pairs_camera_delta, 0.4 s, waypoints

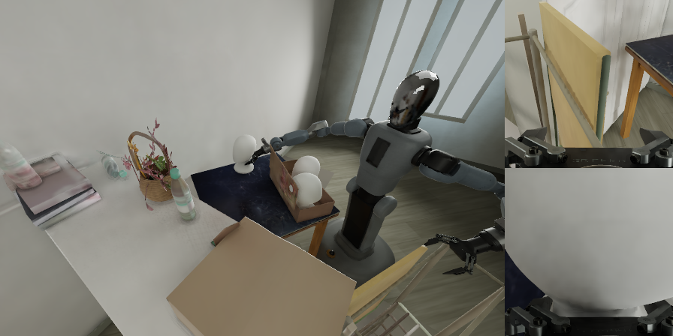R -67 -53 1641, -86 48 20, -14 -58 80, 98. L 659 338 752, -83 47 30, -5 -59 80, 103. Camera 1010, 0 -80 -59

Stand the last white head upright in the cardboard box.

R: position x=+110 y=-58 z=-111 rotation rx=+0.3 ry=-7.6 rz=-4.3 grip=-41
